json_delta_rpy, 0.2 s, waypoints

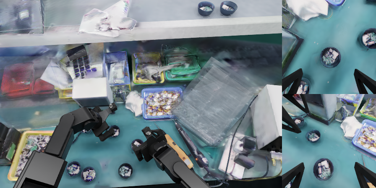R 417 -14 119, 69 46 -56, 56 -83 0, 91. L 490 137 109, 21 -36 -91, -86 -51 0, 92. Camera 111 13 940, 54 -4 -84, -7 -100 0

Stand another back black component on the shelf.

{"right": {"position": {"x": -13.0, "y": 4.2, "z": -21.1}, "rotation": {"roll": -0.9, "pitch": 1.0, "yaw": 0.9}, "grip": 0.92}, "left": {"position": {"x": -0.1, "y": 0.0, "z": 0.0}}}
